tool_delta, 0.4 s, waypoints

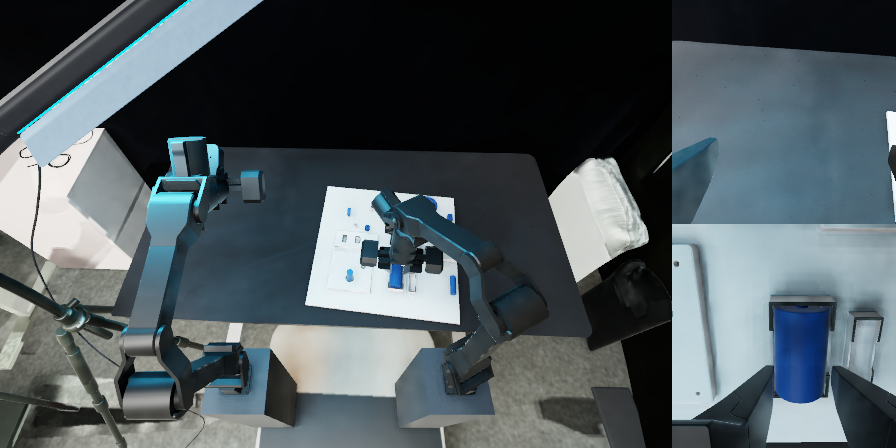R 135 804 374, 1 100 -3, 99 -1 -14, 29. L -246 583 486, 0 63 78, 100 0 0, 86. Camera 867, -2 84 54, 100 2 0

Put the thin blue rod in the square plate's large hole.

R500501495501501499499 L500500500500500500500
